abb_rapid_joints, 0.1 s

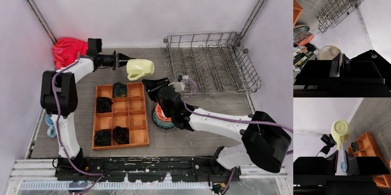R joints 50 82 42 27 32 81, 320 -1 222, 93 31 -20, -9 -33 -94, 20. L joints -9 122 90 -8 67 -104, 460 65 211, 16 -95 -26, 82 -2 58, 5. Camera -114 -8 855, 50 1 -87, -1 -100 -2
T_ROB_R: MoveAbsJ [50.5,82.2,41.5,26.7,31.6,80.7], vmax, fine, tool0;
T_ROB_R: g_MoveTo 20.0;
T_ROB_L: MoveAbsJ [-8.9,122.5,89.7,-8.4,66.9,-104.4], vmax, fine, tool0;
T_ROB_L: g_MoveTo 4.9;

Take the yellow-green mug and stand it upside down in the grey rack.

T_ROB_R: g_MoveTo 20.1;
T_ROB_L: MoveAbsJ [-8.8,122.8,90.1,-8.8,66.1,-104.4], vmax, fine, tool0;
T_ROB_L: g_MoveTo 0.0;
